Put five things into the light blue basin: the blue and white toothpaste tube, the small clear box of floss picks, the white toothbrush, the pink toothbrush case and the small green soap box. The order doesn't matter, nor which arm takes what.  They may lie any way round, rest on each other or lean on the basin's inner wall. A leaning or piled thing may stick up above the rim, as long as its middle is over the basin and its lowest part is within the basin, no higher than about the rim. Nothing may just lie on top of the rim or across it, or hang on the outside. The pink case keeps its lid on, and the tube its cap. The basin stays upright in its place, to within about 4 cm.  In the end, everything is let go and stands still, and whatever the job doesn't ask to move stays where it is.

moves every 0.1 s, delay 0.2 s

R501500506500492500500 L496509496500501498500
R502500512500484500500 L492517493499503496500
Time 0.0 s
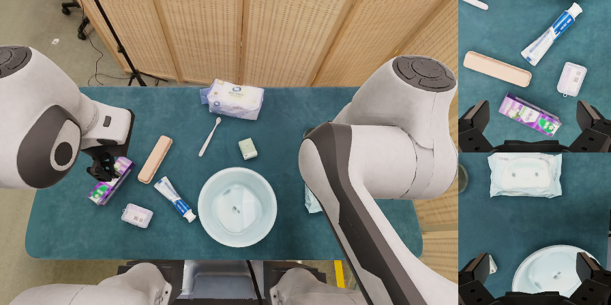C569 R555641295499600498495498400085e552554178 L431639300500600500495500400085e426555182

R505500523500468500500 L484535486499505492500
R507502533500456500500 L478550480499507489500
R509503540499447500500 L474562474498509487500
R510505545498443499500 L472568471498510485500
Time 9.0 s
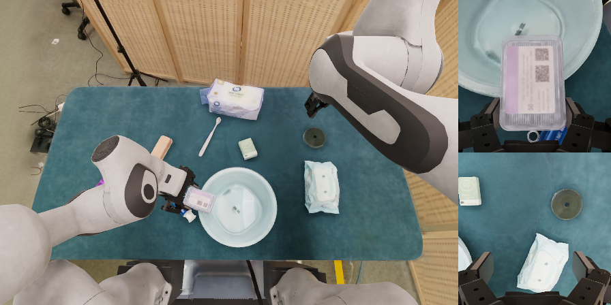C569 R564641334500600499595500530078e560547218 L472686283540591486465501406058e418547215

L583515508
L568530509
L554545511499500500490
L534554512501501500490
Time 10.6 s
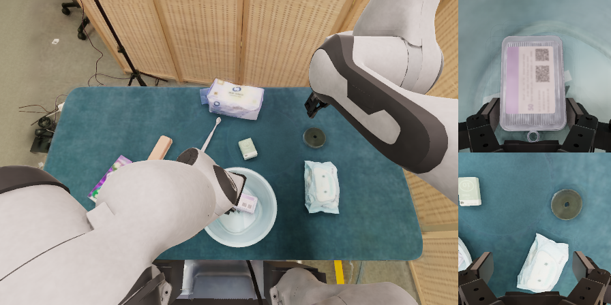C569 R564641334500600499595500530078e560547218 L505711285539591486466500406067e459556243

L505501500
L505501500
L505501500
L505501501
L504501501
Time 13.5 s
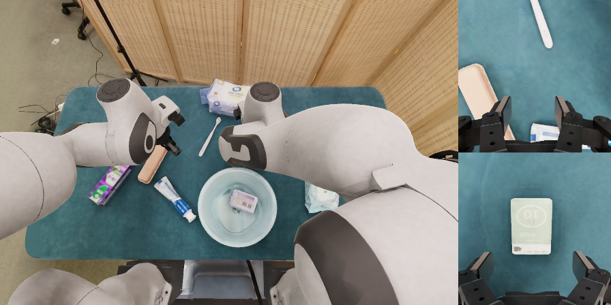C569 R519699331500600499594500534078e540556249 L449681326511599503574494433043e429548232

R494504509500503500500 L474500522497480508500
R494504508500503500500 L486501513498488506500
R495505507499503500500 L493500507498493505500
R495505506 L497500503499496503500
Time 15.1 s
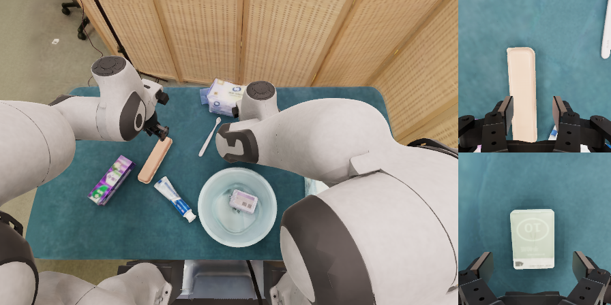C569 R518702334500600499595500530078e538559253 L437680336500600500591500458039e431550240

R500498499
hold
hold
hold
R501501498
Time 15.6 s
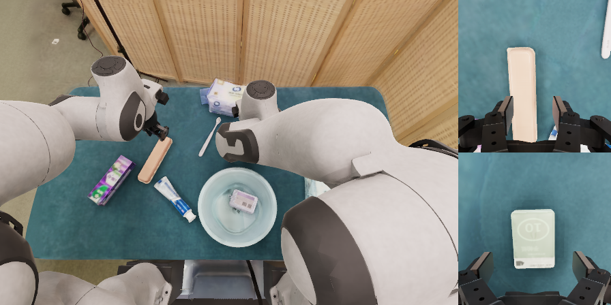C569 R518701334500600499595500530078e538559253 L437680336500600500591500458039e431550240

R501501498
R500510501501498500500
R499519505
R498527508502497500500
R497534511502497500500
R496536511502497501500
R495534511502498501500
R495528512502498501500
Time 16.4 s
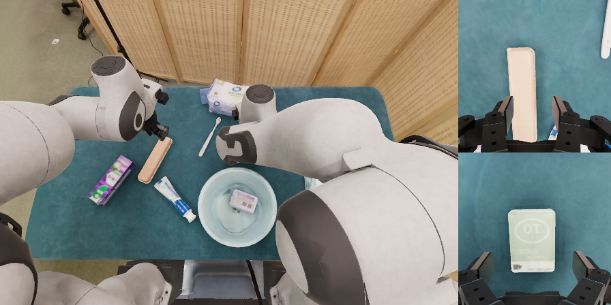C569 R518706334501600499595500532078e537560255 L437680336500600500591500458039e431550240

R496522512
R497515510
R498511507500499501500
R498508507
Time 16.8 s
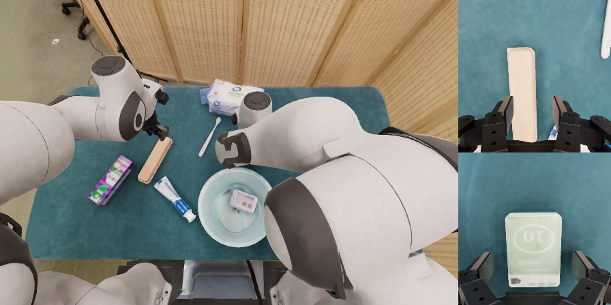C569 R518712334501600499595499533078e535564259 L437680336500600500591500458039e431550240

R498507507
R498507507
R498507507
R498507507500499501460
R497507507500499501460
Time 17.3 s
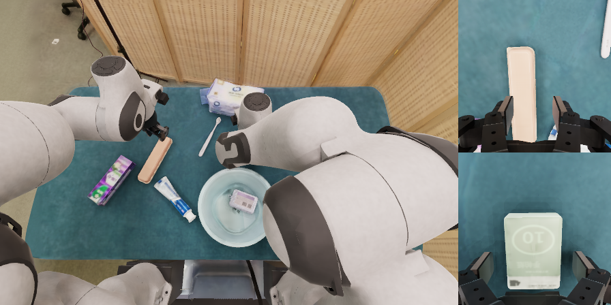C569 R518713334502600499595499533078e534564260 L437680336500600500591500458039e431550240

R498507507500499501460
R498506505500499501460
R499504504501500501460
R499503502501500501460
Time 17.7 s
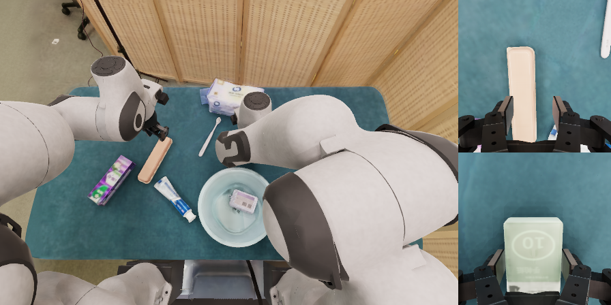C569 R517714335501600499594500533052e535565261 L437680336500600500591500458039e431550240

R499495501501500500460
R499486500501500500460
R499467496
R498448491
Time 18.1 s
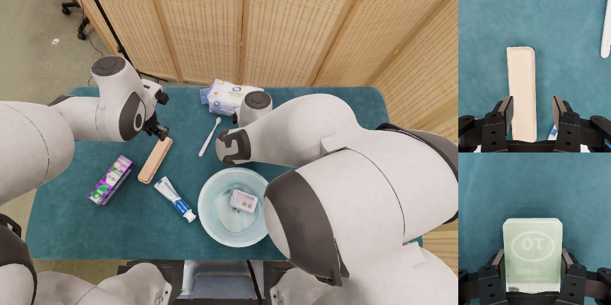C569 R517714336500600499594500533049e535565261 L437680336500600500591500458039e431550240

R497433478
R497424466
R500432460
R503444459
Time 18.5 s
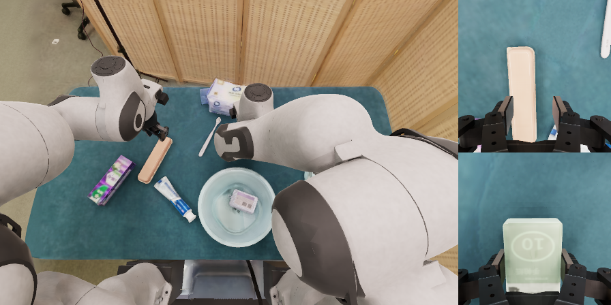C569 R515704337499600499594501534049e537561256 L437680336500600500591500458039e431550240

R506464466
R508480474499502497490
R508490480499502497490
R508494484499502497490
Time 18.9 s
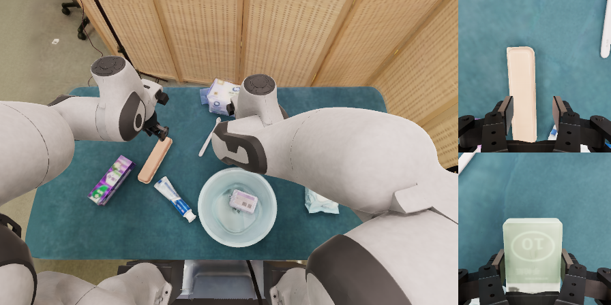C569 R513690331498600500594502535049e542554244 L437680336500600500591500458039e431550240

R507494486499502497490
R506493488500502497490
R505493490
R503493492
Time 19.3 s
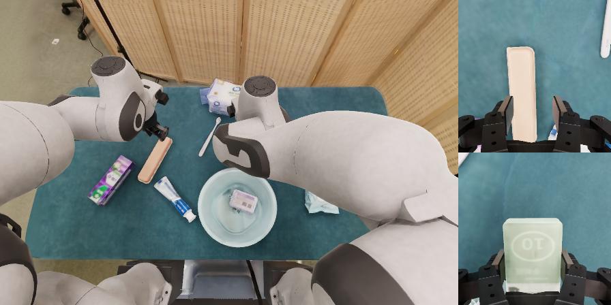C569 R514689328499600499594501535049e542553242 L437680336500600500591500458039e431550240

R502495495
R501497498
hold
hold
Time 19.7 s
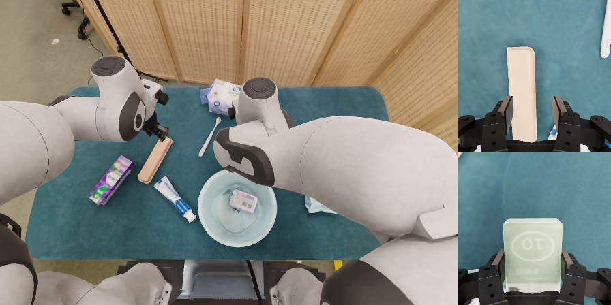C569 R515688326500600499594500534049e543552239 L437680336500600500591500458039e431550240

R500502501
R500502501
R499502502
R499502502
R499502502
R499502502
R499502502
R499502502
R499502502
R499501502
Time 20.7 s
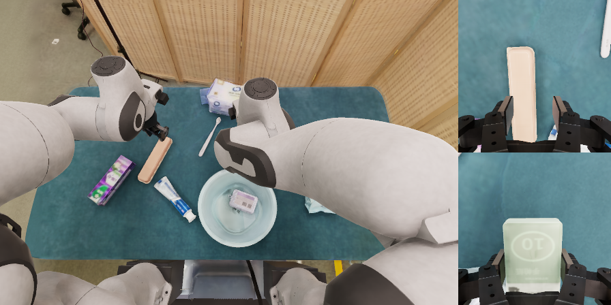C569 R516687326501600499594500533049e544551239 L437680336500600500591500458039e431550240

R499500503
R499500503
R499500503
hold
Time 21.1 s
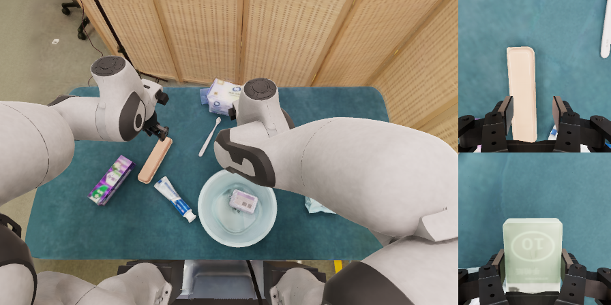C569 R516688326501600499594500533049e544551239 L437680336500600500591500458039e431550240

hold
hold
R497499488500504500490
R494499476500508500490
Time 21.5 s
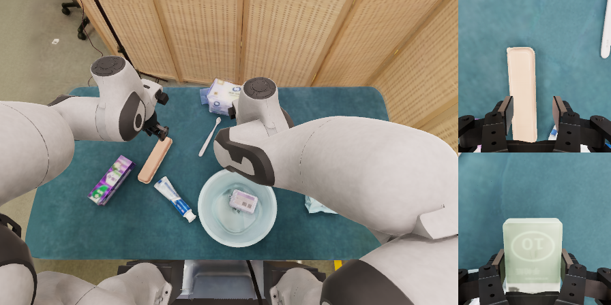C569 R515688326501600499594500533049e543552239 L437680336500600500591500458039e431550240

R489498452500516500490
R486495430500522501490
R484492414501526501490
R484488406502528501490
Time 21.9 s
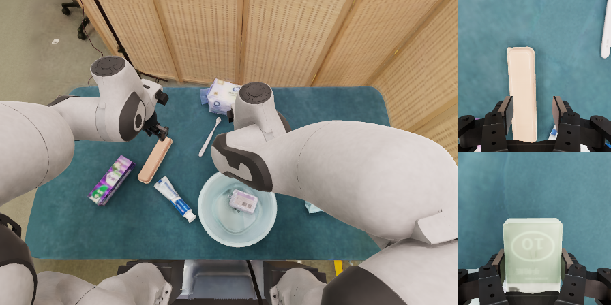C569 R513689321501600498597499524049e544551237 L437680336500600500591500458039e430550240

R485487403503529501490
R487487404504530501490
R488490408504531501490
R489494412503531502490
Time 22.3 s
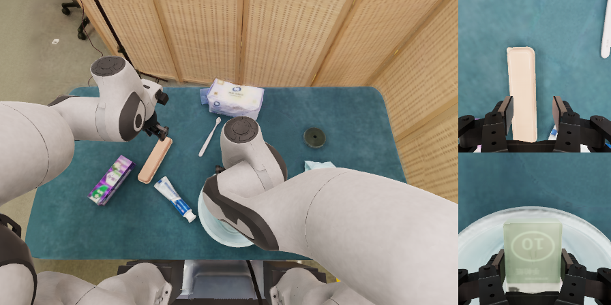C569 R505688296502600496600498496049e547548223 L437680336500600500591500458039e430550240

R493515436503523503490
R497535459503515503490
R502548481503509503490
R503555492501506503490
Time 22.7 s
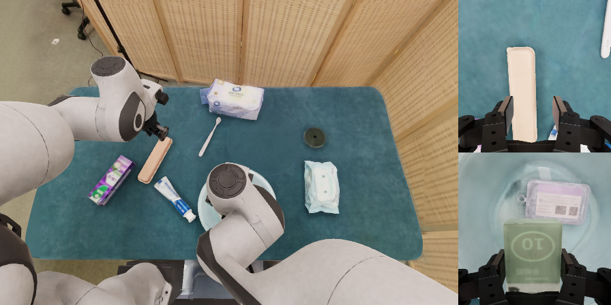C569 R499689273501600499596499471049e552547210 L437680336500600500591500458039e430550240

R504551496499504502490
R505546497499503500490
R505535497
R504526498
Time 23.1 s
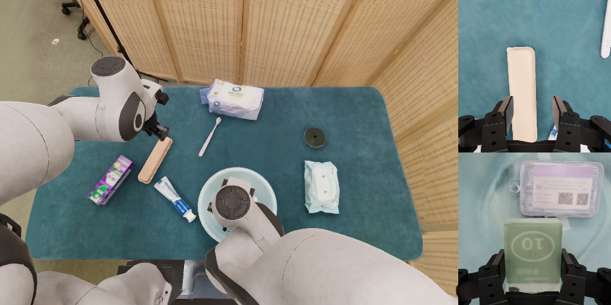C569 R499702270498600502594502467049e544547220 L437680336500600500591500458039e430550240

R503516498
R505512497498502500490
R506510496497502499516
R507509495497502498516
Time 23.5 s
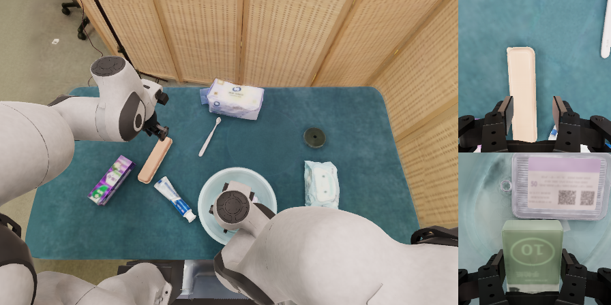C569 R499708270499600502594502466049e539549229 L437680336500600500591500458039e430550240

R508508494497502499516
R507507495497502499510
R505504498
R504502500
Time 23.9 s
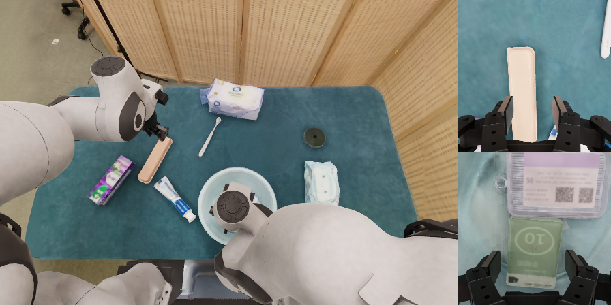C569 R500709269499600501594501466065e538550230 L437680336500600500591500458039e431550240

R504501501
R504501501
R504501500
R503501500
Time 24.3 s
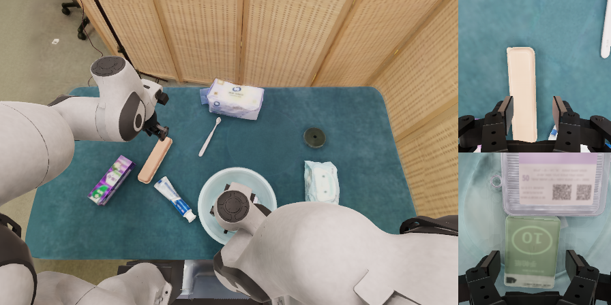C569 R500710268500600500593500464065e538550231 L437680336500600500591500458039e431550240

R502501499
hold
hold
hold
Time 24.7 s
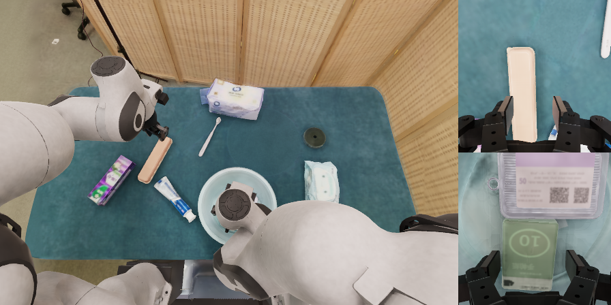C569 R501710268500600499594500465065e538550231 L437680336500600500591500458039e431550240

hold
R497488503 L509503503
R494476507 L519506506
R495453512 L538512513
R498433517 L553518518
R520428525 L566523524
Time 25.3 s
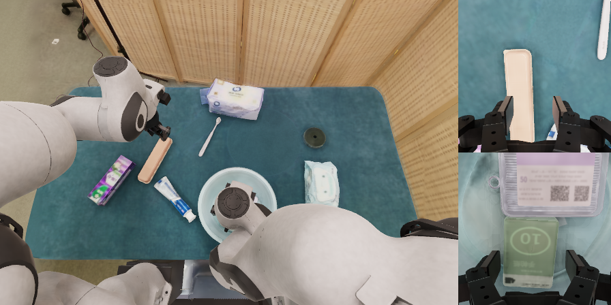C569 R500709269500600497593499464065e539549228 L439680336501600501590499457039e431550240

R541431531503499501500 L573527528499498502500
R566450535503500501500 L573530530499497502500
R582468535 L570531531499497502500
R591483531 L558532528499497502500
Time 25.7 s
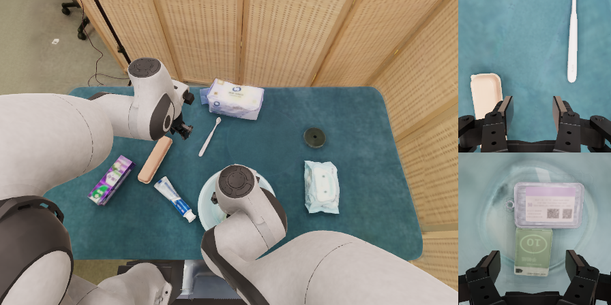C569 R504691277500600497594499465065e550547211 L458685340502600501590499456039e437553247

R592491528 L548531526499497502500
R590494525 L532528521499496501500
R588493525 L520525516500496501500
R586492520 L510517512500497501500
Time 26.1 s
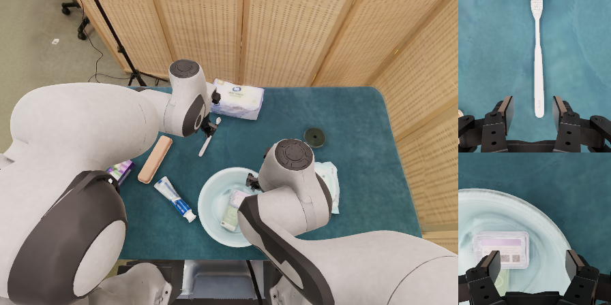C569 R530685288498600499593501464065e557547203 L475693345501600500590499455039e446558256

R585491518 L506510509500497502500
R583491518 L505505507500497501500
R581492518 L505502506500497501500
R578494519 L504501505
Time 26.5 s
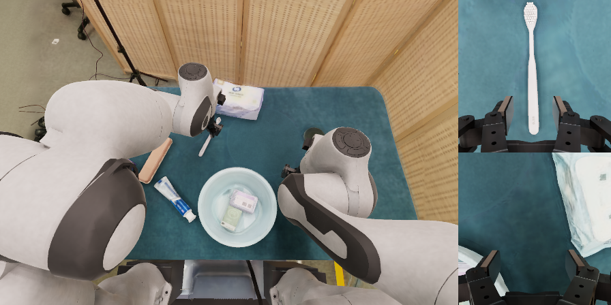C569 R557684294498600500593502464065e559547203 L478698347501600500590499456039e448562261

R577496521498498497500 L504502504
R569498521498498497500 L504502503
R561499522497498497500 L502503502
R547500518497499497500 L500502501
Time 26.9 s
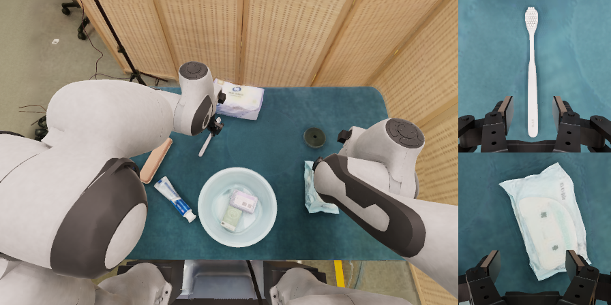C569 R579681299497600502593503464065e561547207 L479698348501600500591499458039e449562261

R535500515497499498500 L498501500
R521501509 L497499500
R511501505 L498498499
R505500503 L498498498
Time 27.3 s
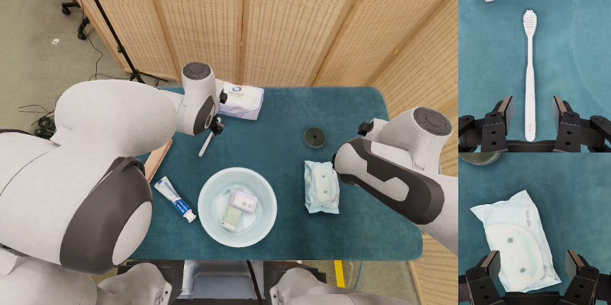C569 R593681303499600501594501465065e562547214 L480699349501600500591500459039e450563262

R503499501 L499498498
R502499501 L500499498
R502499501 L500499498
hold
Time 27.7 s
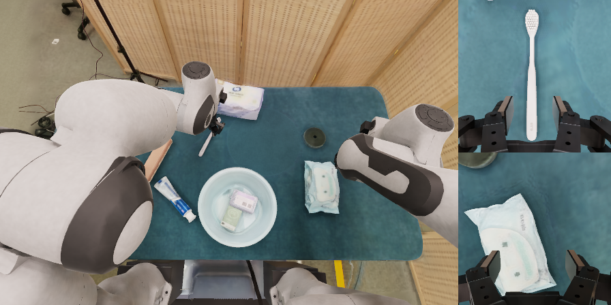C569 R595681304500600499594500465065e562547217 L479699349500600500591500459039e450563262

hold
L499498499
L499498499
L499498499
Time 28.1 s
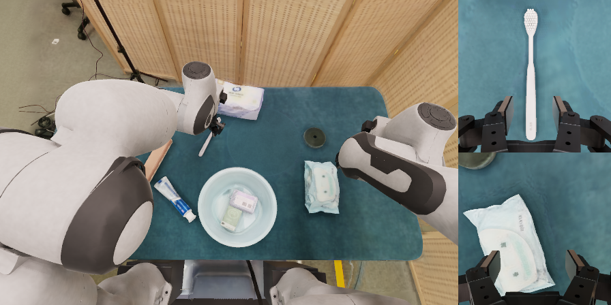C569 R595681304500600499594500465065e562547217 L480699348500600500591500459039e450563262

L499498499
L499498499
hold
hold
hold
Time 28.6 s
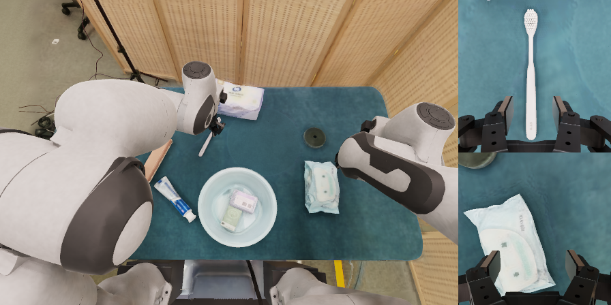C569 R595681304500600499594500465065e563547217 L480699348500600500591500458039e450563262

hold
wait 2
L498511498
L497520498
L497529499501500500500
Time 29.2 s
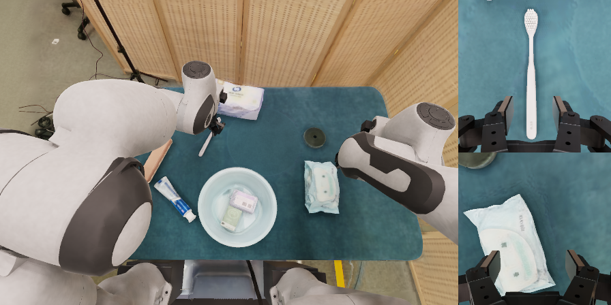C569 R595681304500600499594500465065e563547217 L479698348500600500591500458039e450563262

L498535503
L500536506503500499500
L502534508503500498500
L503528509503500498500
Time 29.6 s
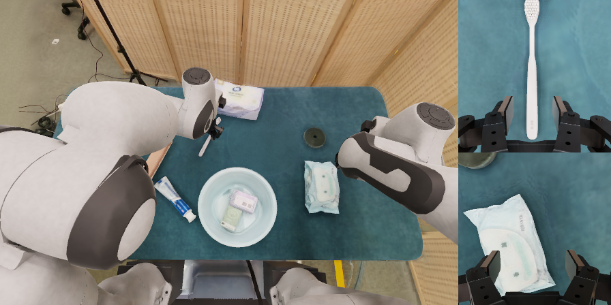C569 R595681304500600499594500465065e563547217 L478704346499600499591500458039e451564263

L504522508503500498500
L504517506501500498500
L504514504
L505512504
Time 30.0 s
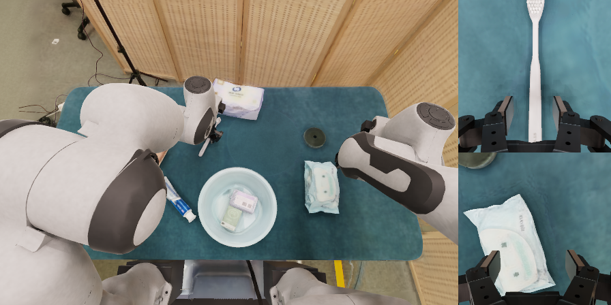C569 R595681304500600499594500465065e563547217 L477710346498600500591502458039e452567266

L505512505
L506511506
L506510506
L506509507
